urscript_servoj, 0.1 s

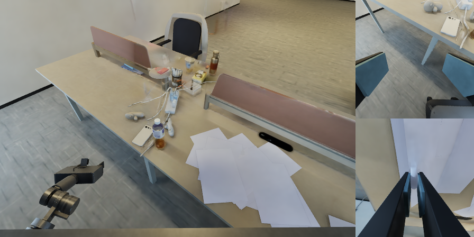R joints 62 -46 103 74 52 -48 1, 101 -794 94, 20 -12 -97, 40 92 -3, 8. L joints -79 -91 106 -99 21 43 -25, 480 402 112, 74 1 -67, 2 -100 1, 82. Torso joints 119. Base. Camera 71 3 846, 70 -1 -71, -1 -100 1
servoj([1.0764, -0.7991, 1.8051, 1.2888, 0.9028, -0.8366, 0.0117]) # right
rq_move(229) # right
servoj([-1.3770, -1.5880, 1.8429, -1.7288, 0.3721, 0.7486, -0.4292]) # left
rq_move(0) # left
set_torso([0.119])
set_base([0.000, 0.000, 0.0000])

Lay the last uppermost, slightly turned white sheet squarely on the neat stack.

servoj([1.1504, -0.8210, 1.8160, 1.1210, 0.9788, -0.7940, -0.1564]) # right
rq_move(255) # right
set_base([0.000, 0.000, -0.0003])
